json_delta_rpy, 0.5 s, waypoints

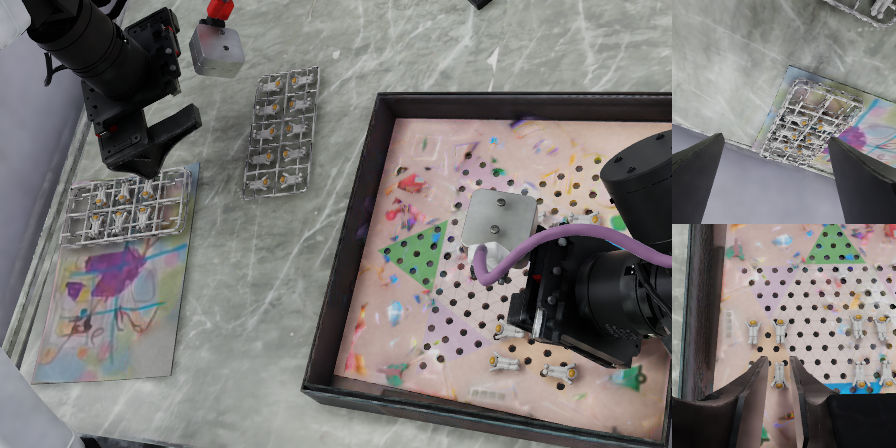R 218 -39 63, 7 86 -50, 100 -6 3, 19. L 382 383 81, 8 5 -100, -88 -47 -9, 87. Camera 2 -200 718, 36 44 -82, 21 -90 -39

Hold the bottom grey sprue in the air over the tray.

{"right": {"position": {"x": 4.5, "y": 3.4, "z": 11.6}, "rotation": {"roll": 0.3, "pitch": -0.7, "yaw": 0.0}, "grip": 0.21}, "left": {"position": {"x": 63.8, "y": -90.0, "z": -12.4}, "rotation": {"roll": -4.2, "pitch": 3.1, "yaw": 53.5}, "grip": 1.00}}
